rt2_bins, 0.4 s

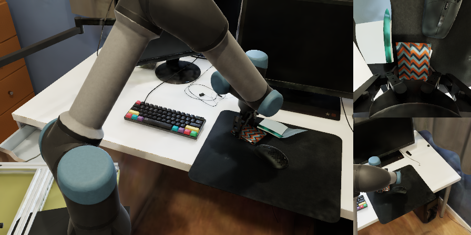R 441 -446 14, -1 0 -100, -73 68 1, 78. Camera -502 -176 785, 80 -2 -60, -2 -100 0

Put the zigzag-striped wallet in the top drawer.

0 128 128 158 128 128 128 65
